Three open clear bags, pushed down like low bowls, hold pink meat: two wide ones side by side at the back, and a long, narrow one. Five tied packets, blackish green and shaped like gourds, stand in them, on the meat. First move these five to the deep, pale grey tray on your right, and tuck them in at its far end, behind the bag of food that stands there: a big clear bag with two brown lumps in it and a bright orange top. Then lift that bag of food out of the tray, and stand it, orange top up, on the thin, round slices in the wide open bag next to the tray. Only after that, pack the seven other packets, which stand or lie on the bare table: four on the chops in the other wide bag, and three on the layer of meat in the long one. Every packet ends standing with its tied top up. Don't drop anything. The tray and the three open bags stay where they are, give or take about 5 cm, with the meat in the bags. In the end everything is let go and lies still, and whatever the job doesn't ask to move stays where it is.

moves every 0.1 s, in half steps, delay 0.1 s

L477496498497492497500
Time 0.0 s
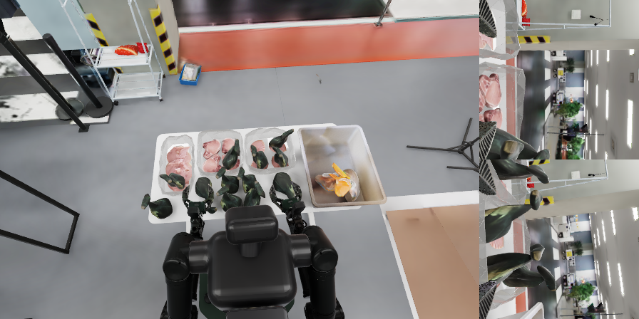C561 R552793388479503598597510520095e575772241 L448794386497498600600499503095e447776237

L453492498495484497500
L431486496491462492491e500498497
L418484493486444486491e518506509
L437480493484442485479
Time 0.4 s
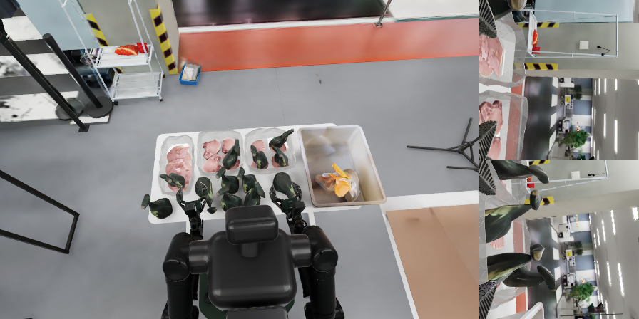C561 R552793388479503598597510520095e575772241 L434794385470507595595495530090e450777239

L432478495483436483483
L431480496486440483488e510540573
L433476502490450488495e486542588
L447482506495472494500
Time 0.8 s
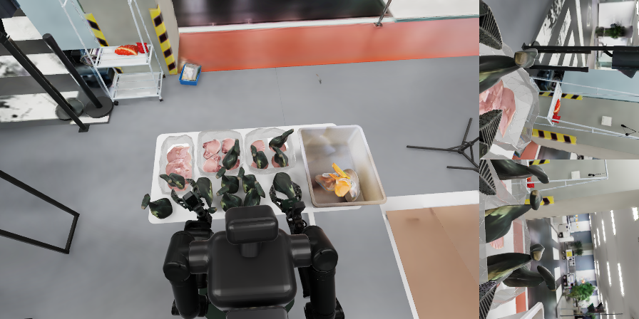C561 R552793388479503598597510520095e575772241 L418793382434524571571493570073e455782248

L458484507500488497500
L472496498499494498500e475504511
L489496499e473502505
L497494503
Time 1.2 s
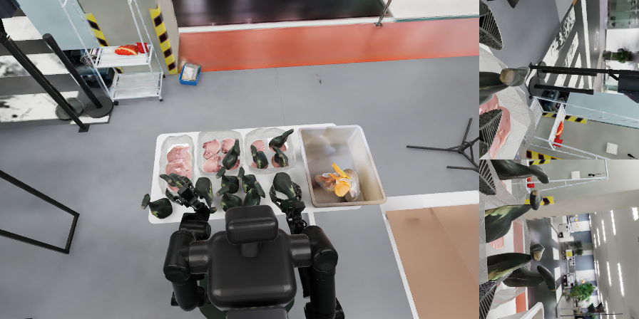C561 R552793388479503598597510520095e575772241 L413791383431526567568492573073e452785254

hold
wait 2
L486502512500498500500
L471508522
L458514531498496501500e453510537
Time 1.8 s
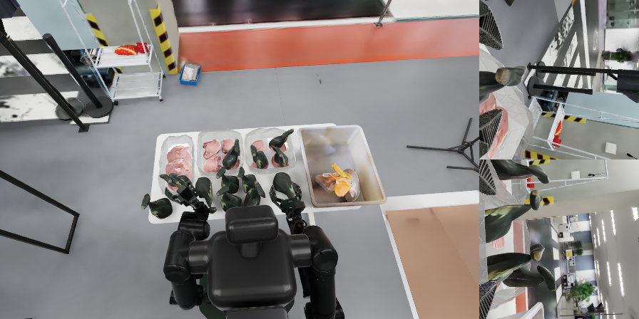C561 R552793388479503598597510520095e575772241 L411792385430526567567491573073e449786257

L452516536e438508545
L456508535
L465506527
L477506519498500501460e456498522
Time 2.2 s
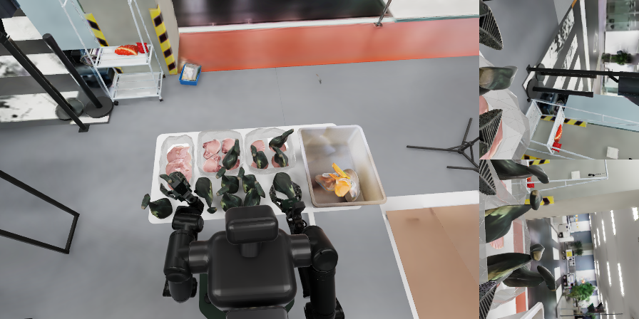C561 R552793388479503598597510520095e575772241 L403794391429526566567492574073e441787263

L482504513500500500460e445494518
L489500509498500501460
L498502504498500501460
L500502503500500500465e471494503
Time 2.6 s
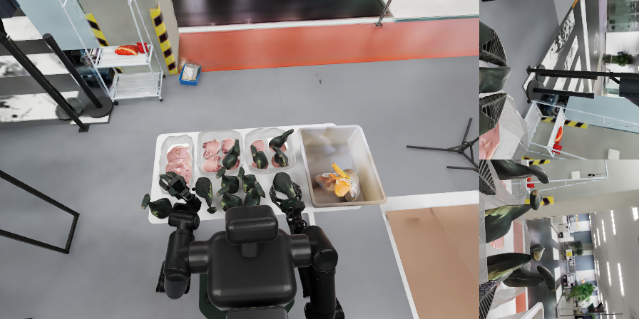C561 R552793388479503598597510520095e575772241 L401795393429526565566493575027e434786265

L500502503500500500473e464492504
L500502503498502501475
L501502502500502500475
L500504500500500500475
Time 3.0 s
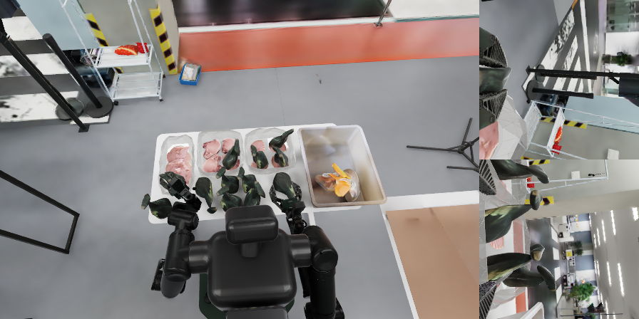C561 R552793388479503598597510520095e575772241 L400795393429526566566493575025e431785266

L502504499
hold
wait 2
L501480502
L500460503
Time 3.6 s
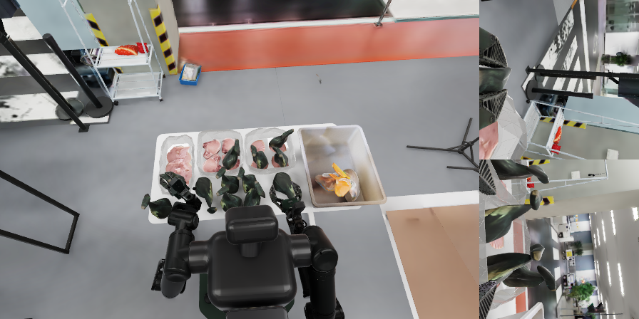C561 R552793388479503598597510520095e575772241 L401795393429527565566493575025e431785267

L492414512
L481374518e473498555
L493350538508506504490e473498576
L510350552508516504490
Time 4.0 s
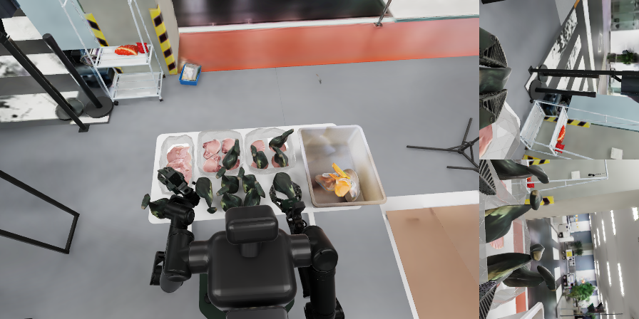C561 R552793388479503598597510520095e575772241 L401778397432530567569495573025e428785277

L539368567510522502490
L559386579510524502490
L589426577506524500490
L605452571506522500490e536494580
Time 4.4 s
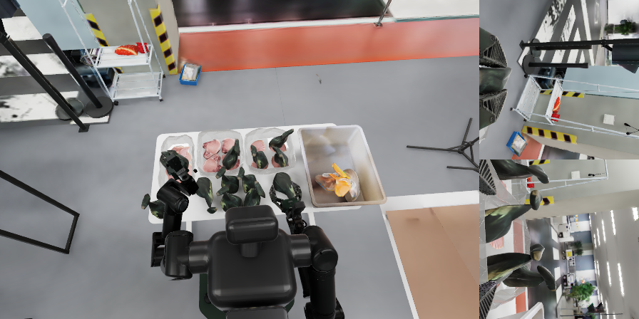C561 R552793388479503598597510520095e575772241 L414759411444527578580494559025e428784295

L618486565503514500490e554500564
L619504559
L608524550504498499490
L590536541504494499490
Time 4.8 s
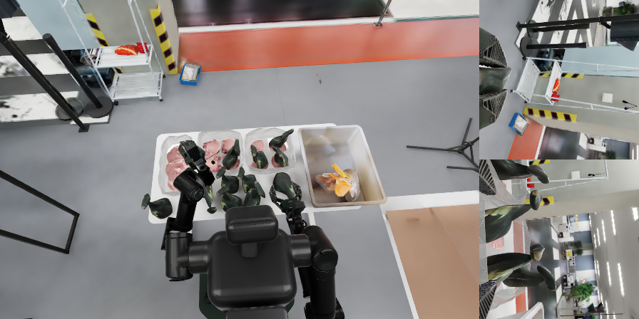C561 R552793388479503598597510520095e575772241 L434760422448527581583493555025e436783305

L556540523500492500490
L533532511
L507510505
hold
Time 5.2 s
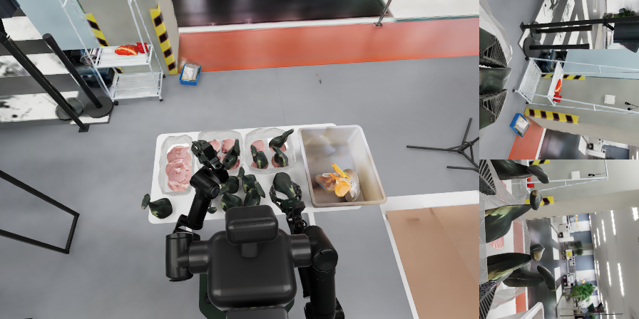C561 R552793388479503598597510520095e575772241 L445769426445527579581494558025e443784308

L497490500
L497490500
L497490500
L498492501
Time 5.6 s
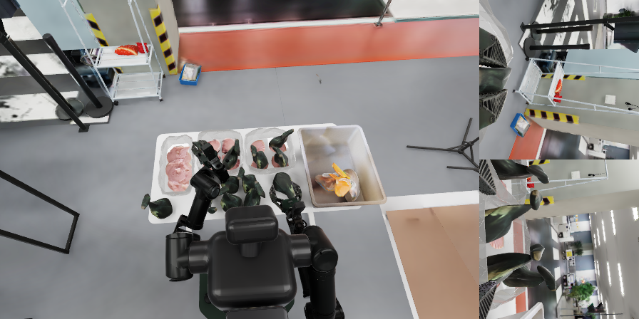C561 R552793388479503598597510520095e575772241 L445768426445527579581493558025e443784307

L500494500
L500496500
hold
hold
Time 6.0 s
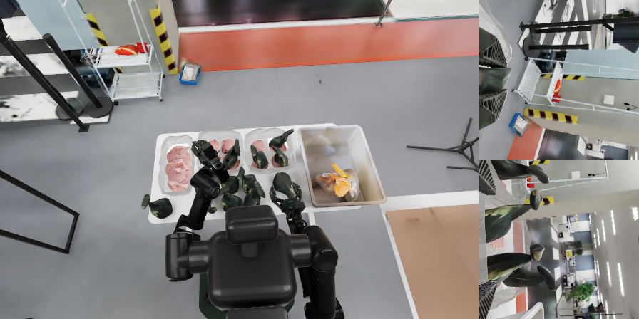C561 R552793388479503598597510520095e575772241 L444768426445526579581493559025e444784307

hold
L504516502502494499490
L510534502503490500490
L517572501498490501490
L518594500497490500490
L517590499497494500490e499504490
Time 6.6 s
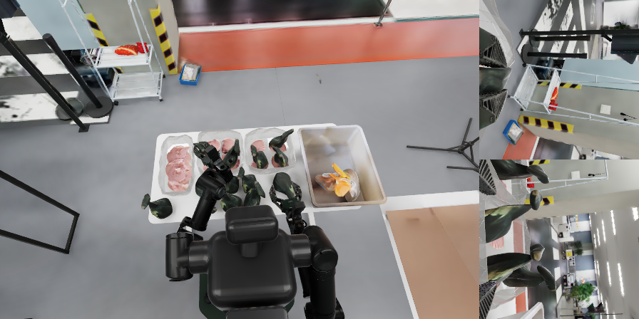C561 R552793388479503598597510520095e575772241 L446775427439524575576491564025e446785306

L514578498e488502492
L503556500
L502544499
L499532498
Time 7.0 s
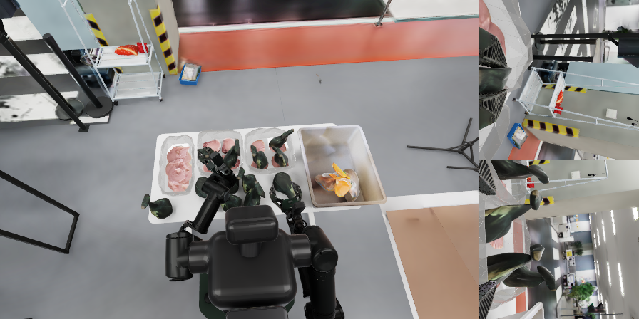C561 R552793388479503598597510520095e575772241 L448789427438525574575491566025e446785305

L500526497
L499516498497500500534e482496507
L502510499497500500534e479494510
L500508500497502503529
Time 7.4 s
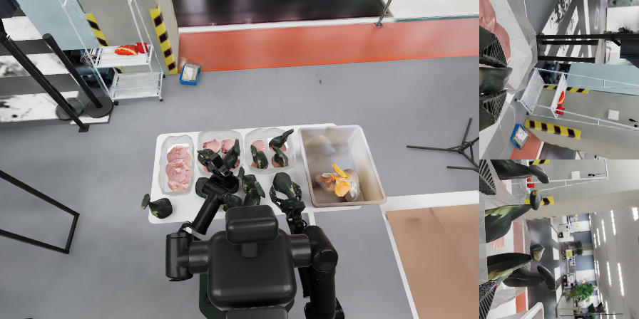C561 R552793388479503598597510520095e575772241 L448792427438525574575491566045e445785305

L502508499498502501513
L499508498
L500508497
L499508498
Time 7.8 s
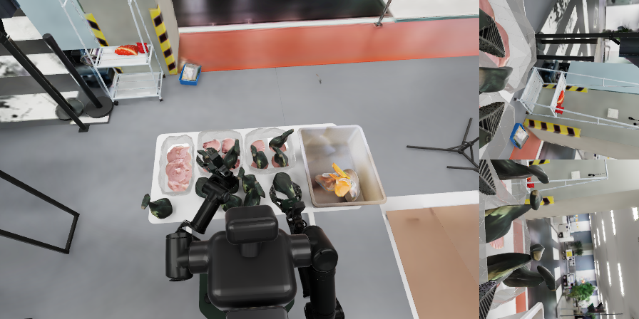C561 R552793388479503598597510520095e575772241 L448792427438525574575491565057e444785305

L499506498
L500504500
hold
hold
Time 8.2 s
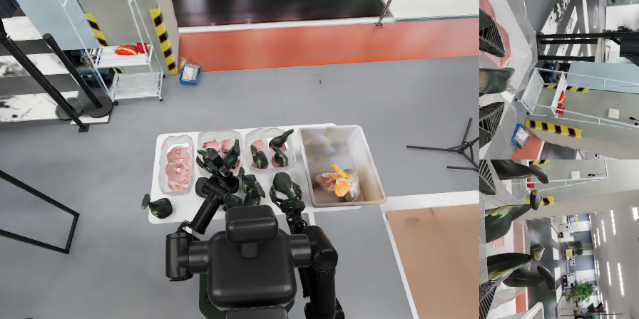C561 R552793388479503598597510520095e576773242 L448793427438525574575492565057e443785304

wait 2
R486490512 L513484484
R475478524497500500500 L525466471
R450450543493500501500e531522539 L508446457500504500500
R434434556490500501500e536534564 L485434445500508500500
R405430565487496500485 L431440441500524503500
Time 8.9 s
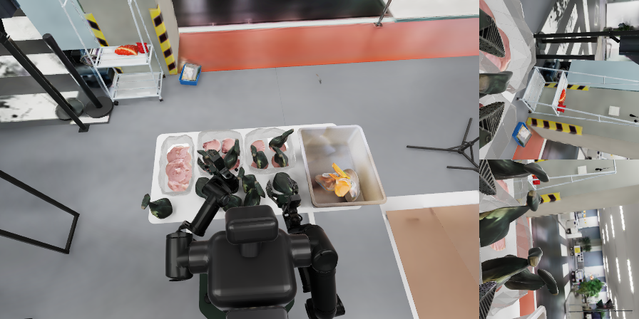C561 R544788396481510598598511518095e576777250 L449784419440526576577493563057e436784298

R396444570483498501485 L394454440500542503500e349476381
R387462570477498501471e450556645 L363460435499542508500e333444359
R384484567473498499477e436542659 L364468432498538510500
R384488570472498498485 L361472435499522511500
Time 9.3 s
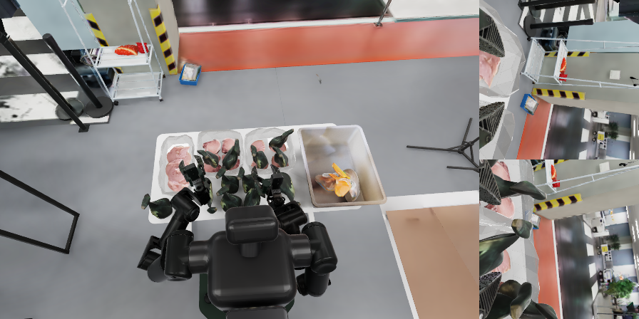C561 R523785409481530593598513516069e569786275 L429776407469527591594494534057e411775277

R385496572470498499494 L358478435498508513500
R401492569479498497500 L377486442496502508500
R420498563483500496500e493470640 L387486447497496505500
R441500545490498498500 L417490461
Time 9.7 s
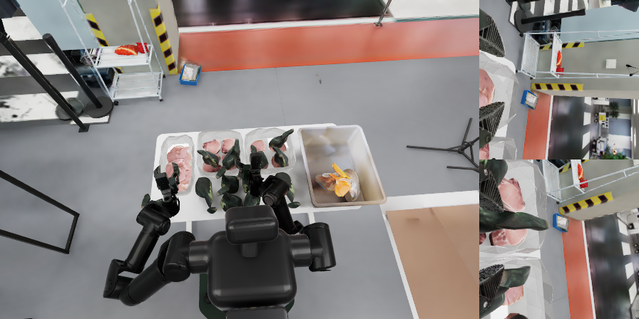C561 R502786421481548585598516513064e561786304 L404773396472526592596499530057e397759257

R466500534 L441492474
R482502516 L471494488
R493500504e506496513 L488498495
Re508498509
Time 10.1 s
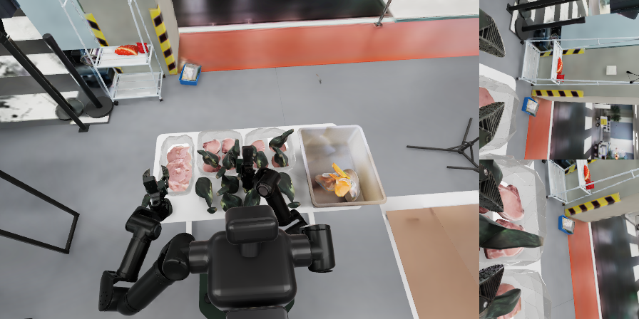C561 R497786425481549585598515513064e560783314 L397772393470526592595500531057e397756250

hold
hold
hold
R496510517
R490518535499498498500
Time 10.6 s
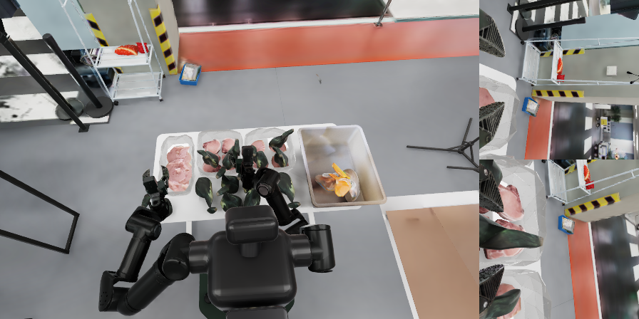C561 R497787426481549585598515514064e562782316 L397772393470526592595500531057e397756250

R489528549e519480547
R487528556500498500500e524474553
R493528548
R493522535
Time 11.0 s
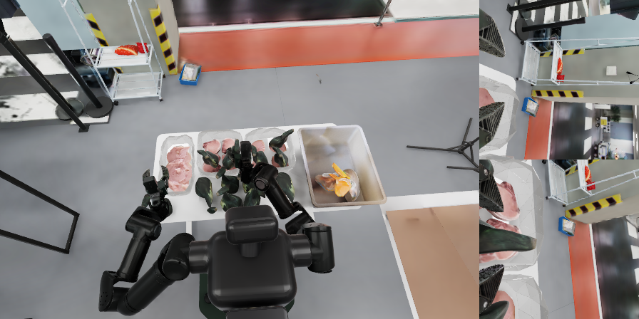C561 R494793436480550584598515515064e564778323 L397772393470526592595500531057e397756250

R495514525499500498460
R494510518499500498460e522482532
R496504511500500500460e532482528
R505502506502500499463
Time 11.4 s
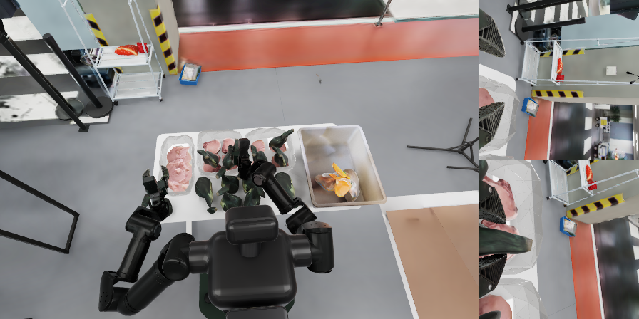C561 R493795440480550584598515515027e565776327 L397772393470526592595500531057e397756250

R500502500500500500473
R500502500500500500475e508496506
R500502500500500500476e508496506
R500502500499498498476
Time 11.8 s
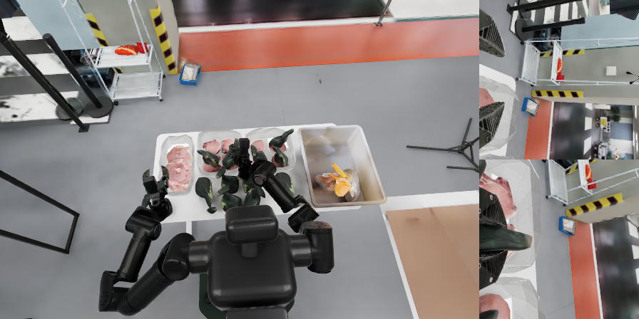C561 R493795440480550584598515515024e567775329 L397772393470526592595500531057e397756250

hold
hold
hold
hold
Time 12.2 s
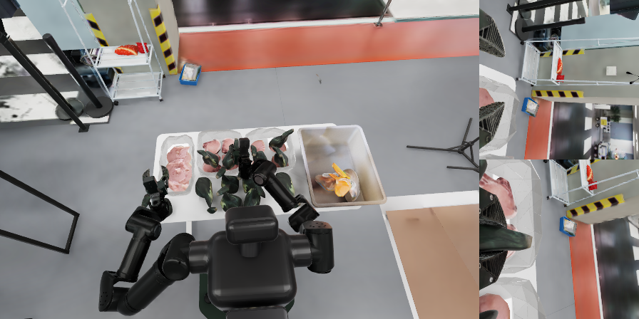C561 R493795440479550584598515515024e568775329 L397772393470526592595500531057e397756250

hold
hold
R501478502
R503454503
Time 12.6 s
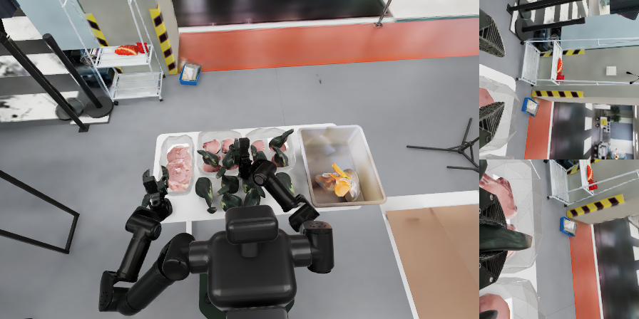C561 R494795440479551584598515515024e568774330 L397772393470526592595500531057e397756250

R507406515
R508366525505502503490e510452558
R510340533508504504490e509438569
R513340536507504502490
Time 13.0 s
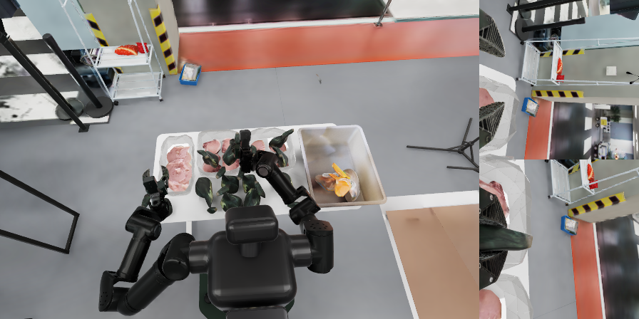C561 R496776442481553583598513514024e568767339 L397772393470526592595500531057e397756250

R535348538505506503490
R559356539505508503490
R592380540504510502490e552432542
R610400540504510502490e574436534
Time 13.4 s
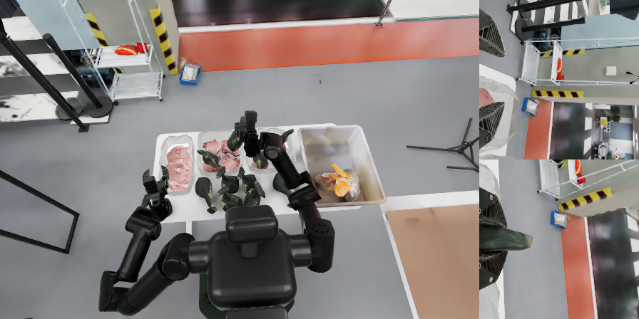C561 R506750448483552584598515511024e571755348 L397772393470526592595500531057e397756250

R633426542504512499490
R631440533504510502490
R635452529503512503490
R637458525503512503490
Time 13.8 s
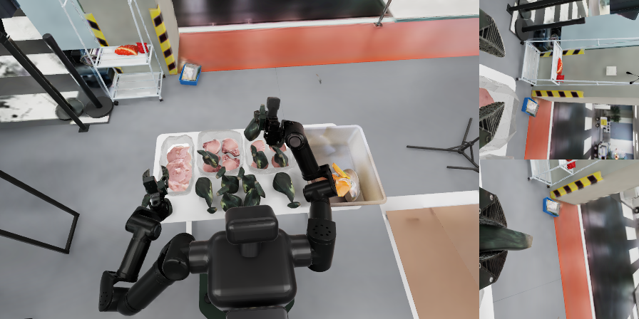C561 R533740455490551585599514503024e585747350 L397772393470526592595500531057e397756250

R638466517503512500490
R641472509503514500490
R640480501503514503490
R641490496501512502490
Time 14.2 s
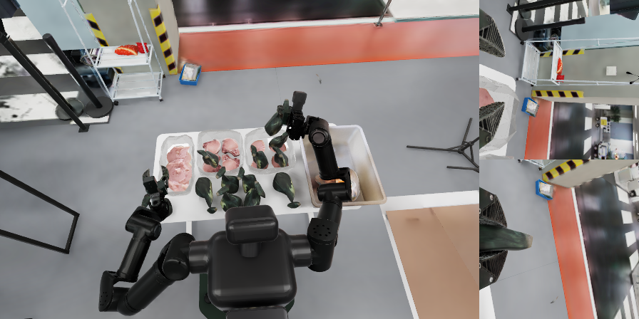C561 R562736458498551586599514494024e599743346 L397772393470526592595500531057e397756250

R639498487501512502490
R638502483501512502490
R638508483503512500490
R637508486503512500490
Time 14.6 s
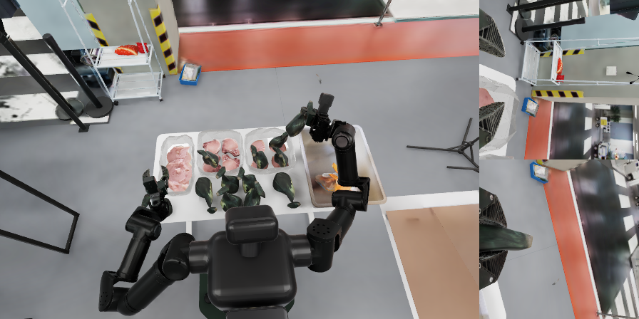C561 R587738455503551586598514487024e611742339 L397772393470526592595500531057e397756250

R637514488500512500490
R640518491500512500490
R638522496503512500490
R638522498503512500490
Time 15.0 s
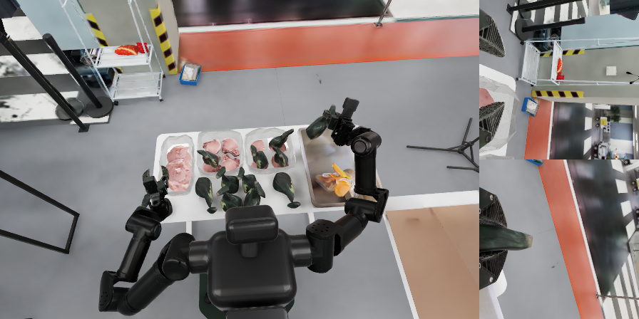C561 R618743453511551585597514479024e622740328 L397772393470526592595500531057e397756250

R636528500500510500490
R637530504500510500490
R630546505500510500490
R622562504501508502490
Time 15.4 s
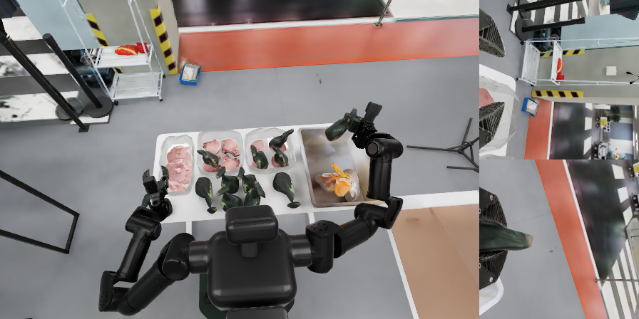C561 R646751454516551585595514473024e627737322 L397772393470526592595500531057e397756250

R596576502500506500490
R576582503500506500490
R541564505
R523546502
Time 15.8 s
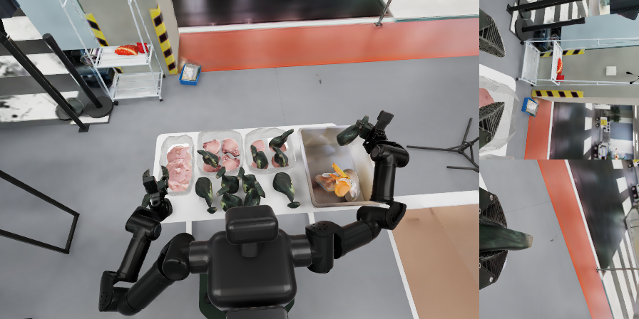C561 R662767454519551583594514469024e628737321 L397772393470526592595500531057e397756250

R507516505
hold
R497488505
R497486505
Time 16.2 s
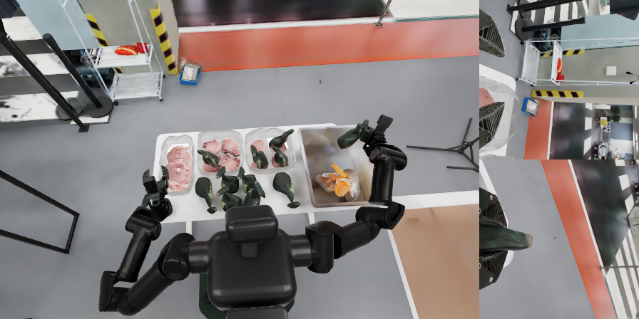C561 R663770454519552583594514469024e628738321 L397772393470526592595500531057e397756250

R497488505
R497488505
R497492503
R498494501
hold
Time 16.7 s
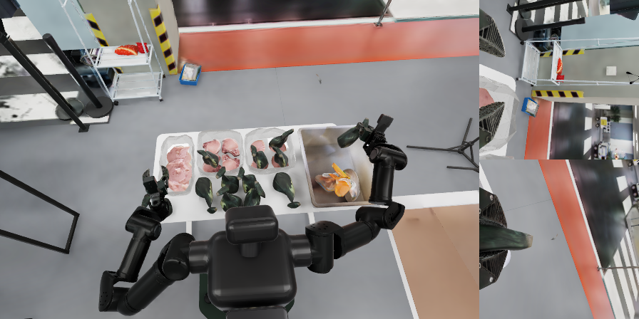C561 R663769455519551584594514470024e628738321 L397772393470526592595500531057e397756250

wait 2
R505520503
R511542507
R520582504497502500490
R524602503
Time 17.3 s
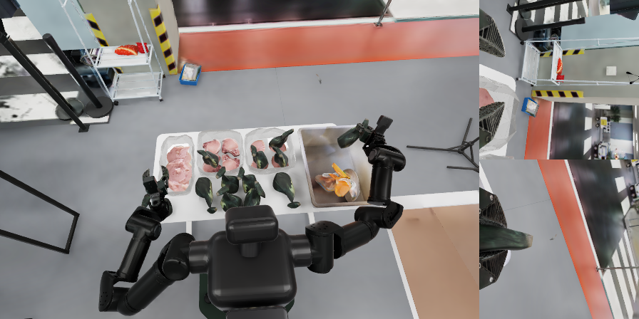C561 R665775456519549585594514470024e626740322 L397772393470526592595500531057e397756250

R520604499
R516592497
R512564498
R509548498
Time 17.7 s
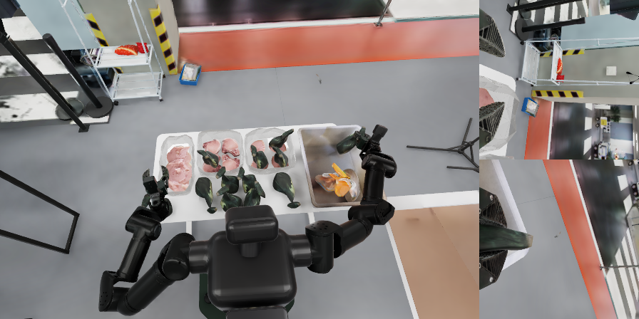C561 R668792456519550584594514470024e623743325 L397772393470526592595500531057e397756250

R504532502
R500528500
R500516500498500501533
R500508500498500501533
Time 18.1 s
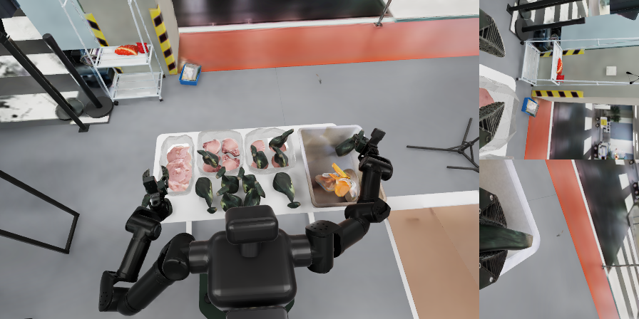C561 R669798457519551584594515470027e621745327 L397772393470526592595500531057e397756250

R500506497498500501529
R499510496497500500513
R499510496
R499510496
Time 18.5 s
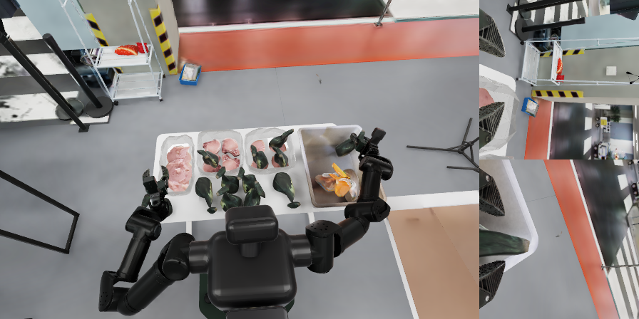C561 R670797457520551584594515469056e620744327 L397772393470526592595500531057e397756250

R497508497
R499506498
R499504498
hold
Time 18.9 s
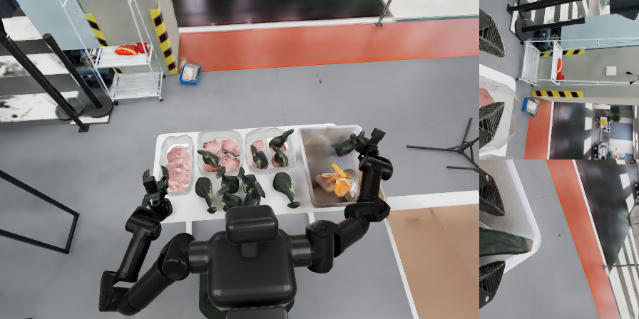C561 R669798457520551584594514469056e621745326 L397772393470526592595500531057e397756250

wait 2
R499488480
R495476460
R488456439
R473444428
